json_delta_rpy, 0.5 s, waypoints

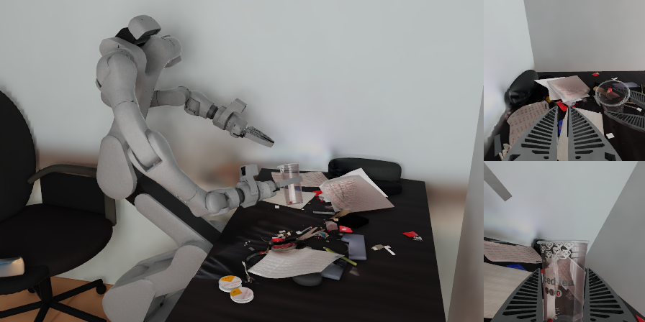R 505 122 112, 52 85 -4, 77 -45 46, 78. L 373 278 195, 91 6 -42, 6 -100 0, 16. Camera 967 -1665 860, -32 88 -34, 94 34 0

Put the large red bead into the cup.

{"right": {"position": {"x": -37.6, "y": 53.6, "z": 6.2}, "rotation": {"roll": 16.0, "pitch": 11.5, "yaw": -8.0}, "grip": 0.64}, "left": {"position": {"x": -11.3, "y": 16.1, "z": 7.1}, "rotation": {"roll": 0.4, "pitch": -0.7, "yaw": 2.2}, "grip": 0.15}}
